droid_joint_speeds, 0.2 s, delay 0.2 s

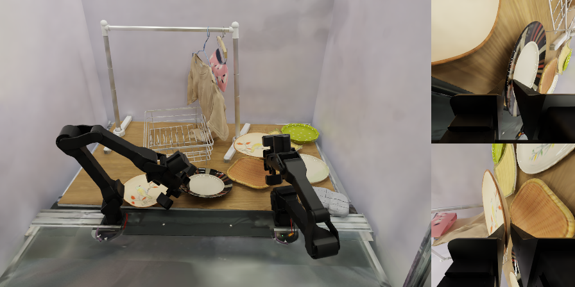R joints 13 7 18 -35 0 90, 201 -257 143, 88 20 -43, -41 -10 -91, 6. L joints -79 68 28 -18 -21 -119, 111 52 44, 45 -41 -80, 57 -56 61, 10. Camera -813 -78 822, 85 2 -52, 2 -100 0

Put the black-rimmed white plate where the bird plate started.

[0.00, 0.00, 0.00, 0.00, 0.00, 0.00, 1.00, 0.04, -0.04, -0.02, 0.04, 0.04, 0.05, 1.00]
